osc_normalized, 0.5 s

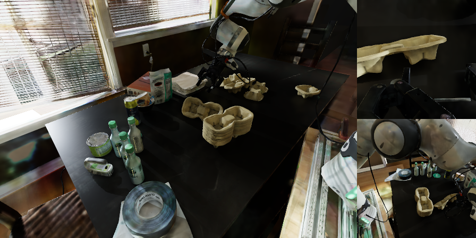R 619 -255 116, 25 62 -74, 96 -24 13, 77. Camera 199 506 540, 50 -64 -58, -80 -59 -4

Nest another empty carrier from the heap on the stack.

[-0.058, 0.213, 0.007, -0.578, 0.067, 0.052, -0.75]
